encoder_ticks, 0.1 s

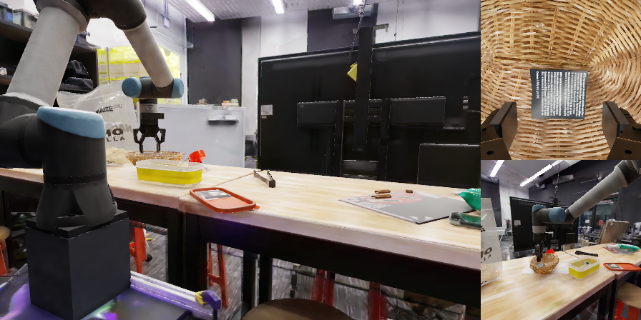R joints -162 -62 93 -122 -90 -217, 560 329 97, 1 0 -100, -82 57 0, 57. Camera -383 -571 211, 89 44 -12, 44 -90 1
210,1342,3111,664,1025,-419,57

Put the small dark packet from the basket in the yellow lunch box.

208,1368,3136,618,1022,-404,57
